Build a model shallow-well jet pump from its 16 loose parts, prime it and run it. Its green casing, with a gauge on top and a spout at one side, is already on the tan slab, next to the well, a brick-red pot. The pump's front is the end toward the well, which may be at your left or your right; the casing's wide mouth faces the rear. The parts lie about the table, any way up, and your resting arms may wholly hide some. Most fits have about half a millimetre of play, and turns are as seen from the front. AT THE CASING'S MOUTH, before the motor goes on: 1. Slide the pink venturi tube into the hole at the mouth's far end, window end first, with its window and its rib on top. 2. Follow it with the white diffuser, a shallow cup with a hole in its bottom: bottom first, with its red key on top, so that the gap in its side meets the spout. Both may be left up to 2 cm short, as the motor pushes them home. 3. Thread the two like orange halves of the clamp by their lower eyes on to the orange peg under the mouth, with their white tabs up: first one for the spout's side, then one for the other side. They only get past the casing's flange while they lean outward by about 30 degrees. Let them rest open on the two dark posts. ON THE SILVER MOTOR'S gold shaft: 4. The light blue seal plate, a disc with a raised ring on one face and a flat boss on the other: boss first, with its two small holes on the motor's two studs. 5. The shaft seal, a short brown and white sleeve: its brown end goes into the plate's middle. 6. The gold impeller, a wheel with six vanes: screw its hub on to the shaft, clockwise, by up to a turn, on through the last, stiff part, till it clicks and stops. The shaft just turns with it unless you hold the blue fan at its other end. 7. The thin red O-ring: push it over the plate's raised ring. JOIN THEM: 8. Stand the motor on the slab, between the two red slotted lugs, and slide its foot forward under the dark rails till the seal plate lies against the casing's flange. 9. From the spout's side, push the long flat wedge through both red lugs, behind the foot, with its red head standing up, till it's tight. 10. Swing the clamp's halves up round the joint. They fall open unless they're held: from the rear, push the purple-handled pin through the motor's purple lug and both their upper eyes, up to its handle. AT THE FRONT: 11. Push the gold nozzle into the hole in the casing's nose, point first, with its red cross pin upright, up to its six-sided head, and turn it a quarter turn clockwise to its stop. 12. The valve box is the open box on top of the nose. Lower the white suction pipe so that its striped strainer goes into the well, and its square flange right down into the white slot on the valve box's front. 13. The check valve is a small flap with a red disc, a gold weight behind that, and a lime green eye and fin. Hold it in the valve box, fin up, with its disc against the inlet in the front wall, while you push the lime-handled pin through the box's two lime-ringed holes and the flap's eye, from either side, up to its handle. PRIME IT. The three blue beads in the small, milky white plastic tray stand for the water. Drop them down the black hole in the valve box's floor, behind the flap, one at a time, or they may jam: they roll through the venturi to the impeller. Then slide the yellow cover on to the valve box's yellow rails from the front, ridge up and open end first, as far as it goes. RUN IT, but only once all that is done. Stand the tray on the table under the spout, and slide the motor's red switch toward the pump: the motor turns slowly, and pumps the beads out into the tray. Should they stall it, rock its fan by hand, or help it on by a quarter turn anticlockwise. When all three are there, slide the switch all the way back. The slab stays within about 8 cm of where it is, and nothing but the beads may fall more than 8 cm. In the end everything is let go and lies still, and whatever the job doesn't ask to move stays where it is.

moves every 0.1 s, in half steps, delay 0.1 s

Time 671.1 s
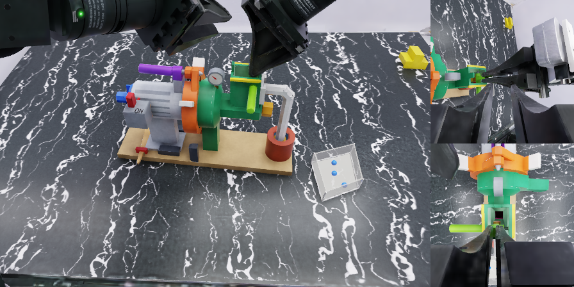C548 R511571353430571511515499599006 L498549351556530577562423484025

R500500502500500498514 L426570468471508532500
R500500502500500498511 L455586460469510532500
R500500502500500498509 L482596452468514530500
R496498502 L488596453468514528500
R494496500 L487592457470512526500
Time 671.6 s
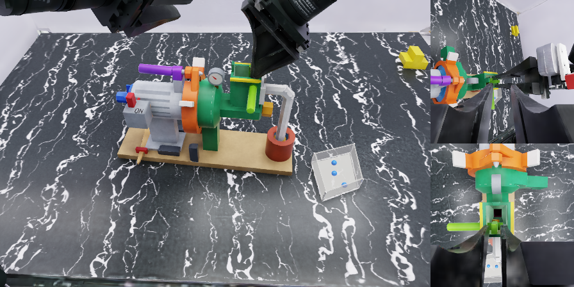C548 R512572353432572512516498599016 L489546353553531579565425486025

R494496500 L487590459472510526500
R494496500 L485586463472508524500
R494496500 L485578467474506522500
R506472500 L486570471478504520500
R518450499500500502500 L486560477481502517500
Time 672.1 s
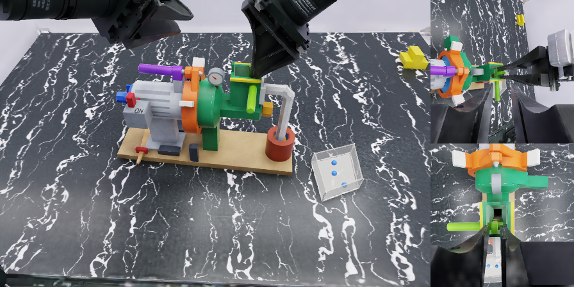C548 R512572353432572512516499599016 L488551350555539574568428487025

R530432496498506500500 L487546483485500513500
R538420497498512498500 L491528489489498509500
R548442500495524492500 L494514496496498504500
R558470499489536485500 L496504500
R569510495486544479500 L498498504
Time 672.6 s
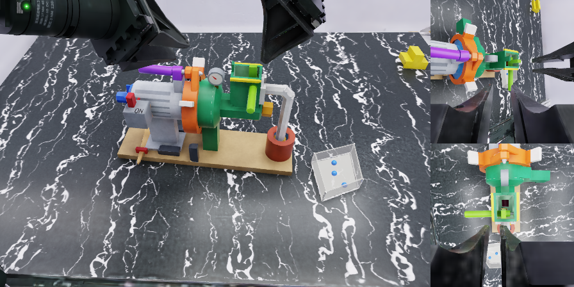C548 R516563349435576509520506598016 L487557347553547570572432491025

R575528496486550475500 L500494504
R579540496488554473500 L500494506
R583546494490554473500 L500496504
R583550496492554473505 L502494504
R580552498494554473505 L502494504
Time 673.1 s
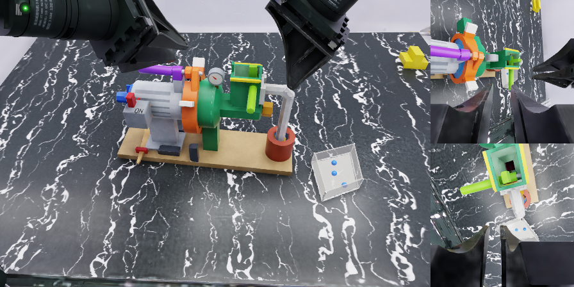C548 R528573343453588509545516588017 L487557347553547570572432491025

R561534509501542482500 L502496504
R557536511503542482500 L502496504
R557540515505542482500 L502496504
R549534516509538485500 L502496504
R553542518507538483500 L500496504
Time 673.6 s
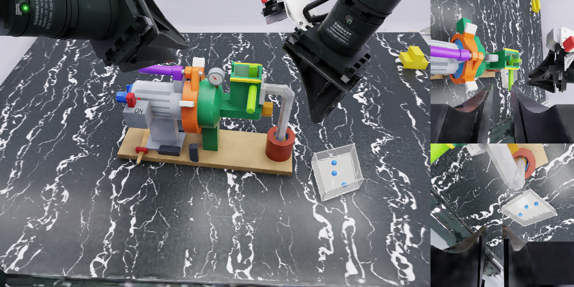C548 R537584337469595505565517574020 L487557347553547571572431491025

R553546520508540481500
R548540522509536485500
R551548518507538483500
R551554520508540481500
R544550522507536483500
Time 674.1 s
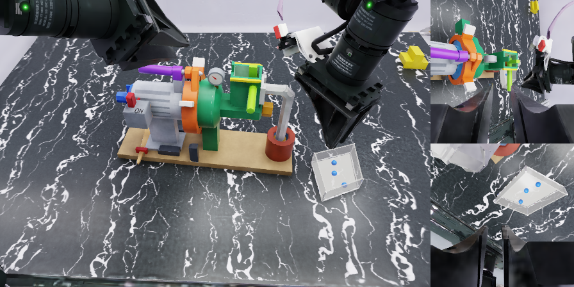C548 R544594334481598502578514561020 L487557347553546571572431491025

R544556522505538482500
R542558523505536482500
R542566521504536480500
R536552523505528484500
R530544526507526487500
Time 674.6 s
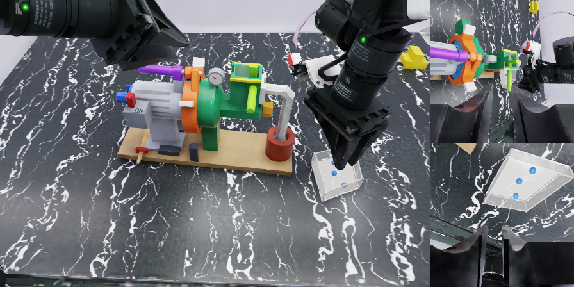C548 R550604332491600498588509547020 L487557347553546571572431491025

R526536528511522489500
R524538526509522487500
R524538522507520487500
R522534524507518489500
R522532524509516491500
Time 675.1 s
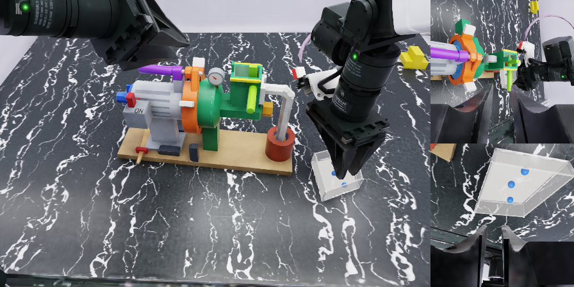C548 R551608332496600496592506540020 L487557347553546571572431491025

R522530522509516491500
R522528522509516491500
R522526522509514491500
R520520522511512491500
R520516522511510493500
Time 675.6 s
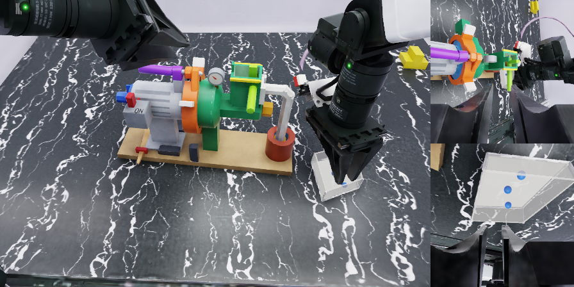C548 R552612332499600494594503535020 L487557347553546571572431491025

R520512522511508493500
R518512522510508495500
R518512522510508495500
R518512522510506495500
R517510519510506495500
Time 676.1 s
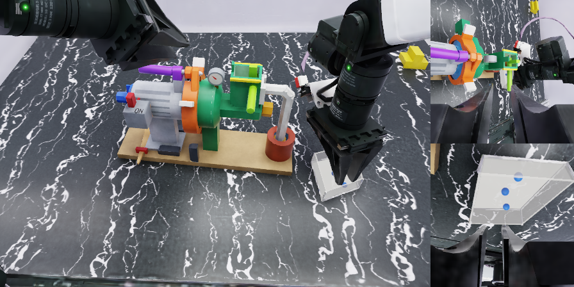C548 R553612332499600495594502533020 L487557347553546571572431491025

R511506515508504497500
R503502508
R502500504
hold
hold
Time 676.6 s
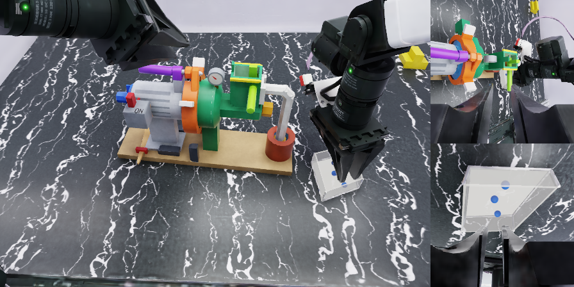C548 R554614335501600500595499531020 L487557347553546571572431491025

R498496498
R498496498
R498496498
R498496498
R498496498
R498496498
R498496498
R500506500
R500516500
R502524500
R502528502
R502528506
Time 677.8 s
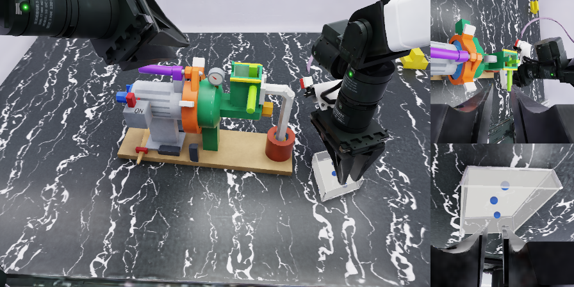C548 R555616334502600499595499531020 L487557347553546571572431491025

R501528508
R502530506
R502534504
R502530504
R500524504
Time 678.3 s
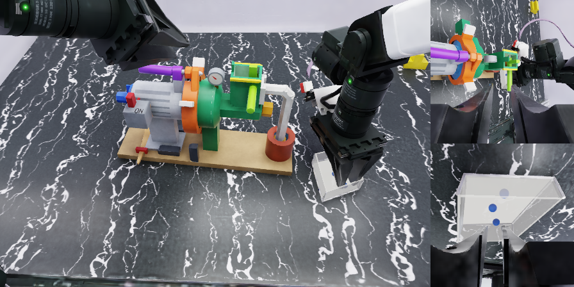C548 R555618334501600500595499531020 L487557347553546571572431491025

R500518506
R500516504
R502516502
R502514502
R502514500
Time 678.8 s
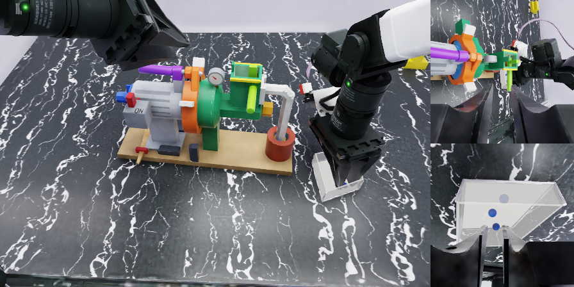C548 R555620335501600500595499530020 L487557347553546571572431491025

R500508500
hold
hold
R500498500500496500479
R500500500500496500479
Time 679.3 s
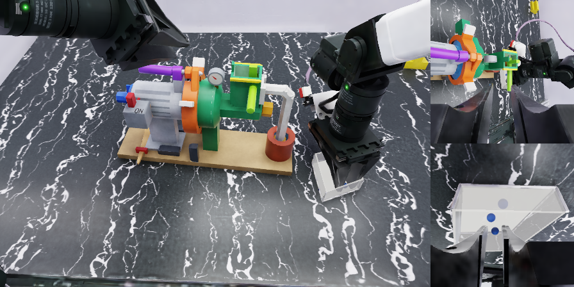C548 R555621335501600499595499530017 L487557347553546571572431491025

R500500500500498500487
R500500500500500500493
R500500500500500500493
R500500500500500500493
R500484500
R500470500
R500454500
R498440502
R497442508
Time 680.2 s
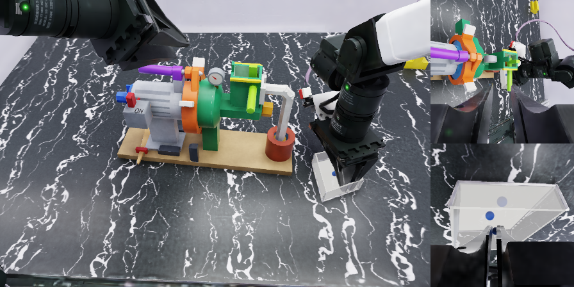C548 R556620334503600497595498532008 L487557347553546571572431491025

R495450510
R495460508
R497468508
R495468512506500502493
R495468512506500502493
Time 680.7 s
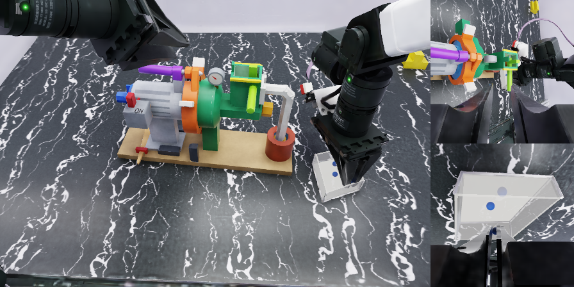C548 R556617334503600497595498532008 L487557347553546571572431491025

R495472512506500502493
R497480508
R500492502
hold
hold
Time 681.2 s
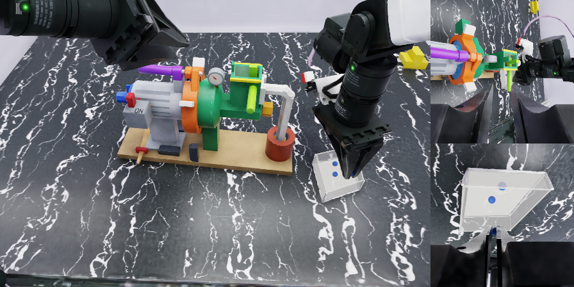C548 R555613335502600500595498532008 L487557347553546571572431491025

R500504502
R498504502
R498504502
R498504502
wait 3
R488468503507488509493
R473432506513474517493
R457402513520464524493
R444378518526458528493
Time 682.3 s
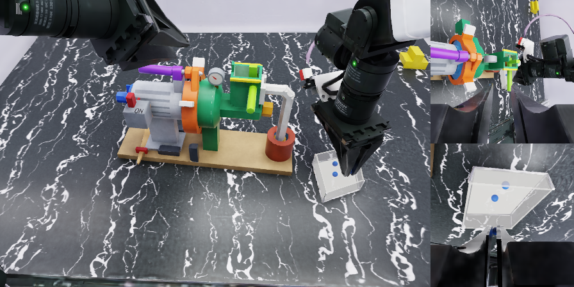C548 R554610336498600502593501536008 L487557347553546571572431491025

R436378517526456530493
R429388510522452528493
R425400506520452528493
R423404506520452528493
R421404508520452530493
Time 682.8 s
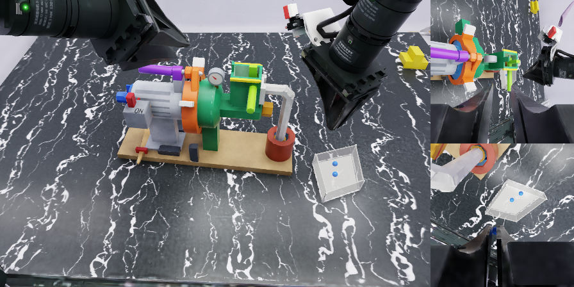C548 R542587343477596517580509560008 L487557347553546571572431491025

R419400510524452530493
R417404511524452530493
R415412511524450530493
R415424511522450530493
R413434515520450530493
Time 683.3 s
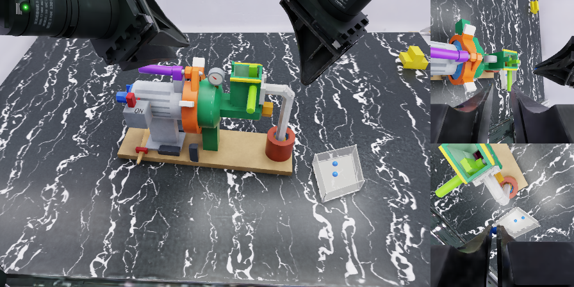C548 R528568348455586524560509580008 L487557347553546571572431491025

R413450515520450530493
R413458515520450530493
R415468515522450530493
R412470521528450532493
R424494522528452532493
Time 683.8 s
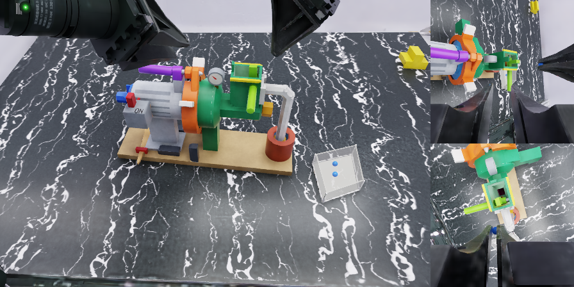C548 R518561351439577519539508592008 L487557347553546571572431491025

R436514521526458530493
R449530516522464528493
R461534511516472521493
R469524508513480517493
R475512508513486513493
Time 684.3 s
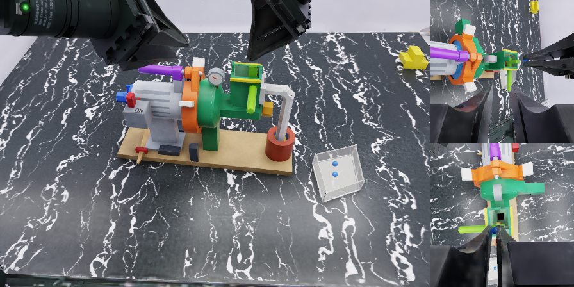C548 R510565353426567513519502598008 L487557347553546571572431491025

R480516504509490511493
R484520499505492508493
R486520497503494508493
R486518497503494508493
R486512497503494508493
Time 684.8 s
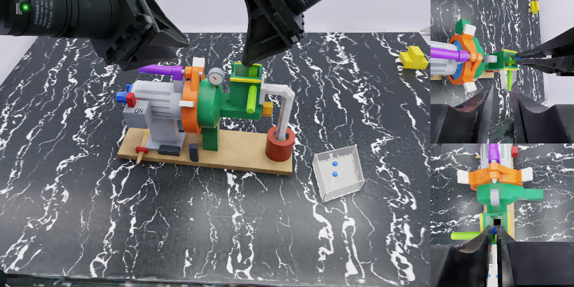C548 R509568354425565513517501598008 L487557347553546571572431491025

R488506495504494506493
R488502495504494506493
R489502493504494506493
R489502493504494506493
R489502493504494506493
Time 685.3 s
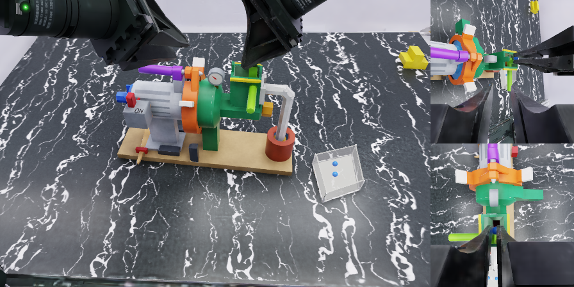C548 R508569355425565513517500599008 L487557347553546571572431491025

R491500493502496506493
R494494496504496504493
R496492498
R498492498
R500494498
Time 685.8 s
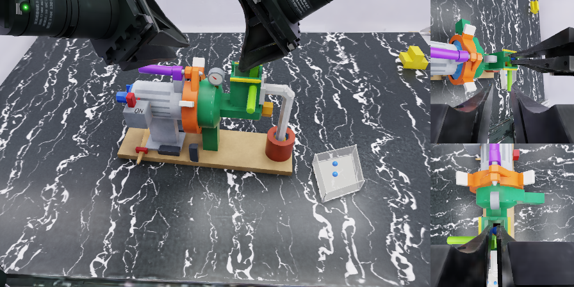C548 R507569355423563512515499599008 L487557347553546571572431491025

hold
hold
R502504498
R502504498
R502504498
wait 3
R502502500498502500514
R502502498498502500512
R500502500498500500510
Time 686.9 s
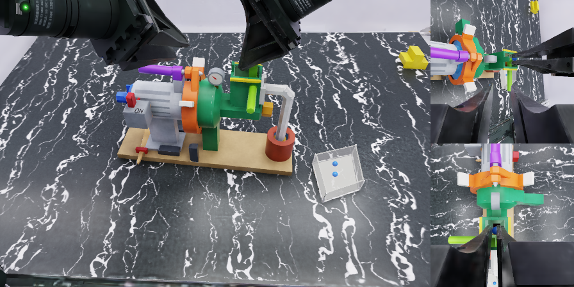C548 R507569354423562512515499599019 L487557347553546571572431491025

hold
hold
hold
hold
hold
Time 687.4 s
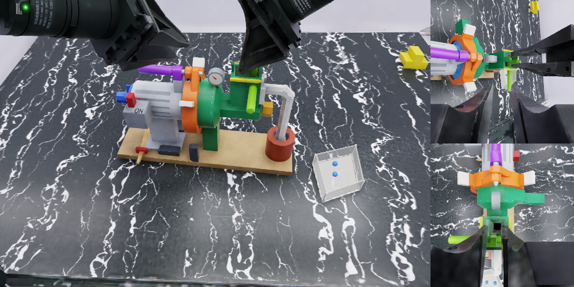C548 R507570354423563512515499599019 L487557347553546571572431491025

hold
hold
hold
hold
hold
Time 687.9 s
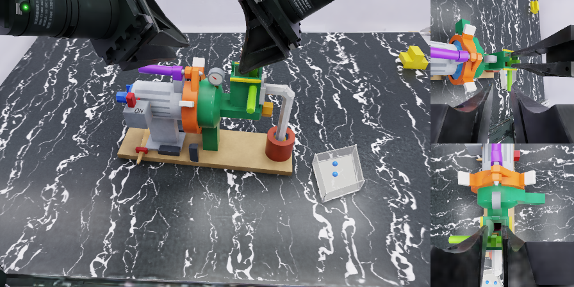C548 R507570354423563512515500599019 L487557347553546571572431491025

hold
hold
hold
R500496502
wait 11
R500478500504500500500
R500452500506500498500
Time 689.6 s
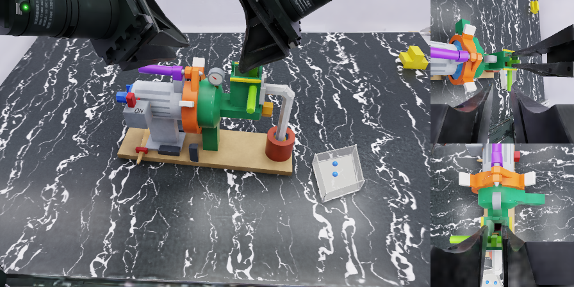C548 R507569354423562512515500599019 L487557347553546571572431491025

R508434497520498496500
R519432491533496493500
R539458483541496483500
R556464476548498478500
R570482473551498470500
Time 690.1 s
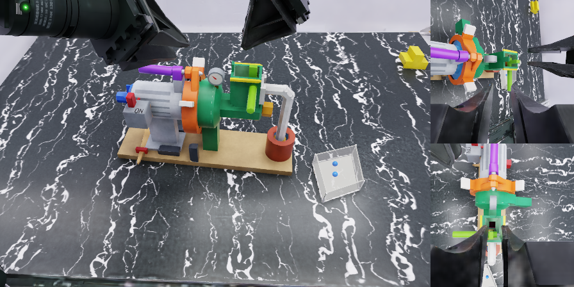C548 R510557354423561520512483598019 L487557347553546571572431491025

R582510472547500464500
R590542477540500455500
R596562479536500451500
R575554490525500460500
R575560490521500460500
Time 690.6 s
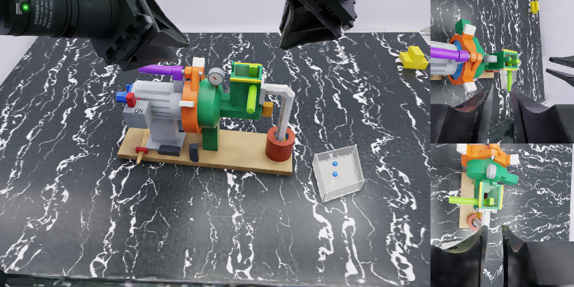C548 R523558348434568533504459591019 L487557347553546571572431491025

R575562490521498458500
R569564487517500461500
R571570486513498459500
R571572488511496457500
R567574487509498459500
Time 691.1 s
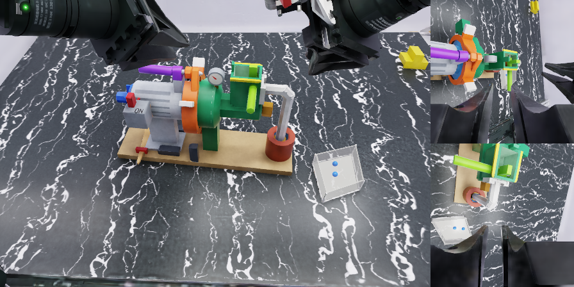C548 R532566345446575537492452587019 L487557347553546571572431491025

R569584485503496456500
R567588485500494454500
R561580487499494458500
R559590485493492455500
R555598484490490455500
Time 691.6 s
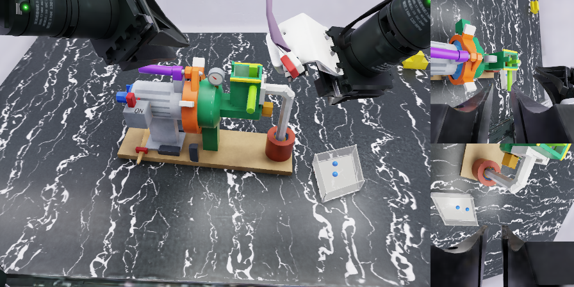C548 R540578343459584535479454586019 L487557347553546571572431491025

R549590486487492459500
R547602484481490456500
R547606484477490456500
R541592483481490460500
R540594481477490462500
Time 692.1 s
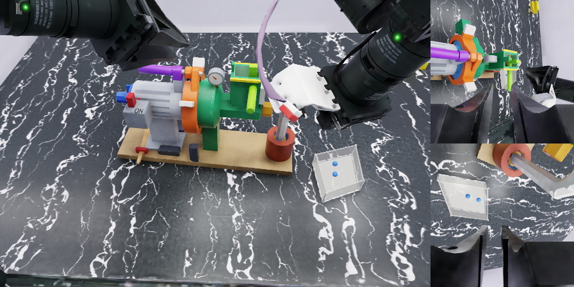C548 R546593342476594524466469589019 L487557347553546571572431491025

R536586481479488464500
R534584481477488466500
R530568480482490471500
R528558480484492475500
R526550480486492477500
